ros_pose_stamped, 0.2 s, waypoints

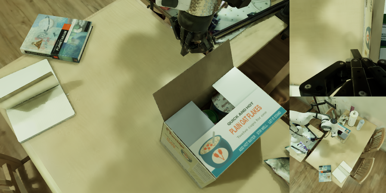R 445 280 305, 0 -3 -100, 7 100 -3, 0. Camera 791 509 833, -30 -34 -89, -75 66 0
pose: {position: {x: 0.4446, y: 0.2800, z: 0.3049}, orientation: {x: -0.033, y: -0.999, z: 0.015, w: 0.001}}
gripper: {position: 0.0001}

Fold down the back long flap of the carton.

pose: {position: {x: 0.4363, y: 0.2776, z: 0.2623}, orientation: {x: -0.024, y: -1.000, z: -0.001, w: 0.001}}
gripper: {position: 0.0002}
